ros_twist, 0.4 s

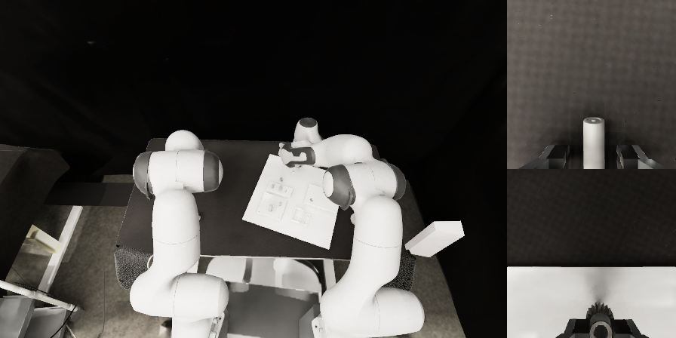R 668 -113 49, 0 0 -100, -28 -96 0, 15. L 546 350 16, 0 -1 -100, 81 -59 0, 35. Camera -145 49 1152, 57 4 -82, 7 -100 1

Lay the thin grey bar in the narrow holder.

right_twist: {linear: {x: -0.003, y: 0.000, z: -0.001}, angular: {x: 0.00, y: 0.00, z: 0.00}}
right_gripper: {position: 0.000}
left_twist: {linear: {x: 0.000, y: 0.000, z: 0.000}, angular: {x: 0.01, y: 0.00, z: 0.00}}
left_gripper: {position: 0.000}
